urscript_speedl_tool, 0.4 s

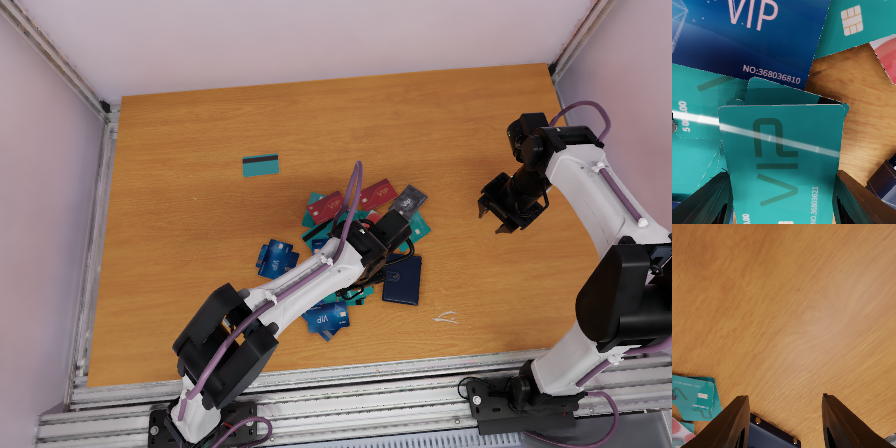R 300 771 288, -13 98 -12, 65 -1 -76, 38. L 26 831 186, -1 100 5, 95 0 31, 53. Camera 864, -2 94 34, 100 2 0

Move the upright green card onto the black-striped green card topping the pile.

speedl(in_tool([0.000, 0.000, 0.000, 0.00, 0.00, 0.00]), a=5) # right
rq_move(154) # right
speedl(in_tool([-0.001, 0.000, 0.019, 0.00, 0.00, 0.00]), a=5) # left
rq_move(120) # left
